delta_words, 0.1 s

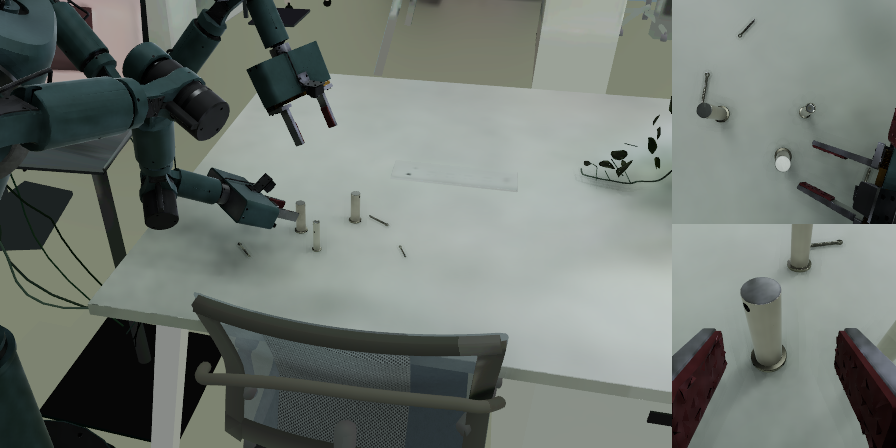R -97 688 1132, 72 51 47, 54 0 -84, 43. L -38 520 1138, 40 87 -30, -60 0 -80, 86. Camera 754, 0 54 84, 100 0 0

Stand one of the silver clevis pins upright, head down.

R left 1 down 9 away 7 tipaway 1 cw 1 tipright 1 close 1
